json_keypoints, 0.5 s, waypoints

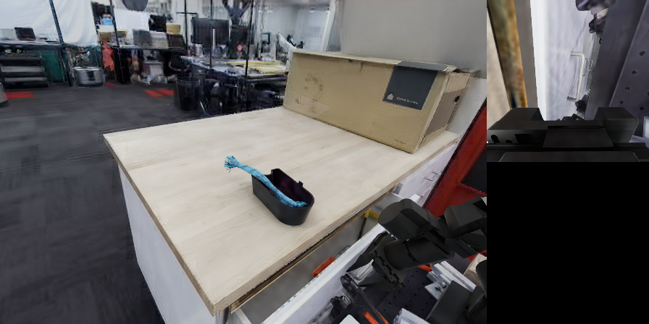R 206 103 -83, 48 -2 -88, -87 -11 -47, 33. Camera 98 558 393, 69 -55 -48, -59 -80 8
{"arm": {"points": [148.9, 104.7, 22.0, 229.6, 105.6, -70.7, 182.9, 99.9, -96.0]}}

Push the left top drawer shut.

{"arm": {"points": [160.9, 106.0, 21.1, 243.4, 106.7, -70.1, 196.7, 102.5, -96.5]}}
